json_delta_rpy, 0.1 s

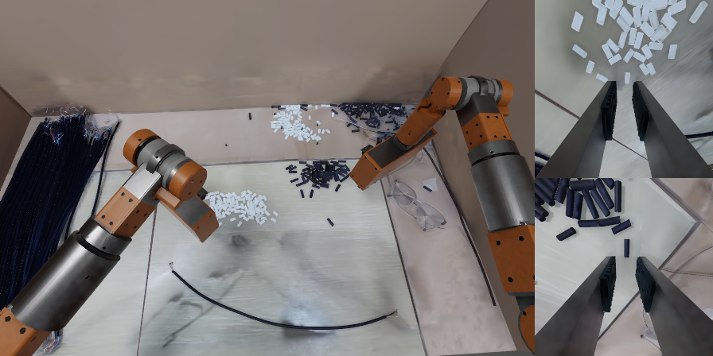R 646 -294 32, -1 0 -100, 51 -86 -1, 20. L 565 123 29, 0 0 -100, -69 -72 0, 16. Camera 379 -3 615, 43 -7 -90, -5 -100 5

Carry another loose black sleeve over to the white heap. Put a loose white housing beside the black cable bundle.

{"right": {"position": {"x": 0.2, "y": 0.1, "z": -1.9}}, "left": {"position": {"x": 0.8, "y": -0.1, "z": -1.2}, "grip": 0.17}}
